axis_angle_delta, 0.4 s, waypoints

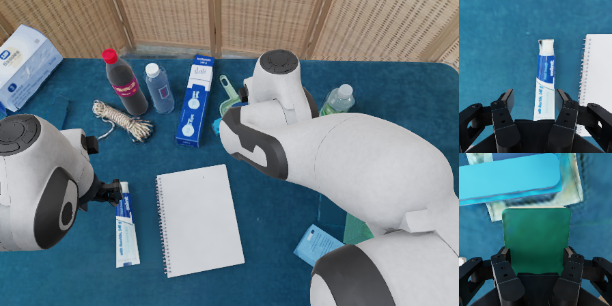R 645 -68 34, 0 -1 -100, 38 -93 1, 58. L 422 289 131, 1 0 -100, 25 -97 0, 55. Camera 233 1 855, 41 2 -91, 7 -100 1

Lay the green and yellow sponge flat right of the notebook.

right position: -0.5 -0.2 0.8; rotation: 0.86 -0.20 -0.46 0.1; gripper: 1.8
left position: 0.0 0.0 0.0; gripper: 5.5
